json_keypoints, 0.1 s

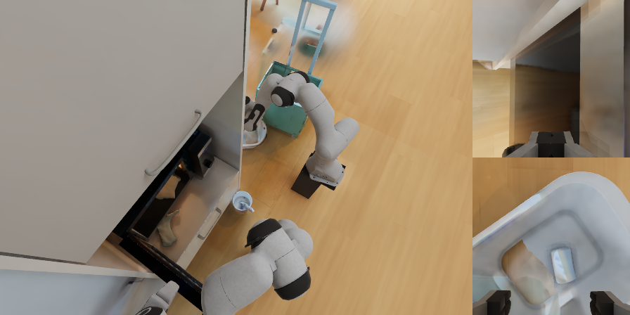R 580 -384 222, 6 -1 -100, 100 -1 6, 64. L 246 653 726, 0 -56 -83, -1 -83 56, 0. Camera 74 488 1789, 23 -36 -90, -85 -53 0
{"right": {"points": [573.1, -382.7, 342.0, 538.4, -383.8, 219.8, 621.8, -385.0, 224.7]}, "left": {"points": [245.7, 720.3, 826.1, 246.0, 645.1, 732.0, 246.2, 661.7, 720.9]}}

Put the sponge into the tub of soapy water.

{"right": {"points": [599.4, -401.4, 259.0, 568.0, -410.5, 134.0, 662.2, -399.2, 146.2]}}
